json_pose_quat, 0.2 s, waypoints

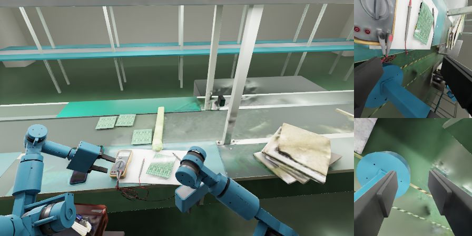R 398 -58 94, -1 -1 -100, 63 -78 0, 39. L 566 324 139, 14 -77 -62, 12 -61 79, 72. Base. Camera 56 -1 773, 81 1 -58, 0 -100 -1
{"right": {"position": [0.398, -0.058, 0.094], "rotation": [0.002, 0.943, 0.334, -0.005], "gripper": 0.039}, "left": {"position": [0.566, 0.324, 0.139], "rotation": [0.435, 0.895, 0.083, 0.039], "gripper": 0.072}, "base": [0.000, 0.000, 0.000]}

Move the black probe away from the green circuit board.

{"right": {"position": [0.398, -0.057, 0.094], "rotation": [0.003, 0.943, 0.333, -0.004], "gripper": 0.038}, "base": [0.009, 0.003, -0.004]}
